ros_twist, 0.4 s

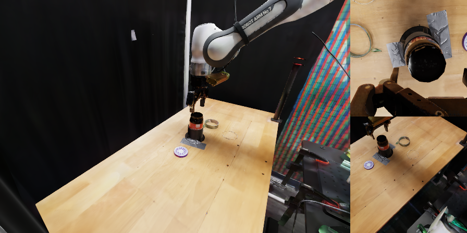R 668 111 163, 0 0 -100, 1 100 0, 88. Camera 363 662 460, 55 -69 -48, -78 -63 1

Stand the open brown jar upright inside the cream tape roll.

twist: {linear: {x: 0.007, y: -0.003, z: -0.108}, angular: {x: 0.00, y: 0.00, z: 0.00}}
gripper: {position: 0.088}
